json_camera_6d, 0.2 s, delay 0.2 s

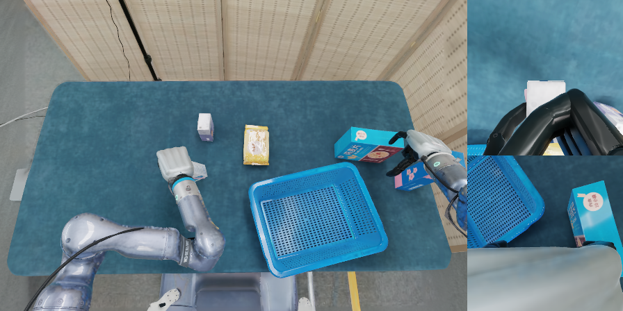R 444 7 706, -41 32 85, 35 -80 48, 99, tips -12 72 136, -19 157 139, -24 80 87, -36 83 68, -53 81 63. L -154 45 744, 2 28 96, -29 -92 27, 38, tips 2 92 120, 19 125 141, 23 76 89, 35 81 71, 51 82 61. Camera 840, 1 -38 -93
{"right": {"position": [0.444, 0.007, 0.706], "rotation": [-0.839, -0.499, -0.218, 0.354, -0.804, 0.477], "gripper": 0.099, "thumb": [-0.012, 0.072, 0.136], "index": [-0.019, 0.157, 0.139], "middle": [-0.024, 0.080, 0.087], "ring": [-0.036, 0.083, 0.068], "little": [-0.053, 0.081, 0.063]}, "left": {"position": [-0.154, 0.045, 0.744], "rotation": [-0.958, 0.280, -0.066, -0.287, -0.918, 0.273], "gripper": 0.038, "thumb": [0.002, 0.092, 0.120], "index": [0.019, 0.125, 0.141], "middle": [0.023, 0.076, 0.089], "ring": [0.035, 0.081, 0.071], "little": [0.051, 0.082, 0.061]}}

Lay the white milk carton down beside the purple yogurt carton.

{"right": {"position": [0.444, 0.046, 0.697], "rotation": [-0.636, -0.695, -0.336, 0.449, -0.687, 0.571], "gripper": 0.105, "thumb": [-0.012, 0.073, 0.136], "index": [-0.019, 0.157, 0.139], "middle": [-0.024, 0.080, 0.087], "ring": [-0.036, 0.083, 0.068], "little": [-0.053, 0.081, 0.063]}, "left": {"position": [-0.125, 0.036, 0.763], "rotation": [-0.900, 0.375, 0.224, -0.322, -0.916, 0.239], "gripper": 0.000, "thumb": [0.002, 0.092, 0.120], "index": [0.019, 0.126, 0.142], "middle": [0.023, 0.076, 0.089], "ring": [0.035, 0.081, 0.071], "little": [0.051, 0.082, 0.061]}}
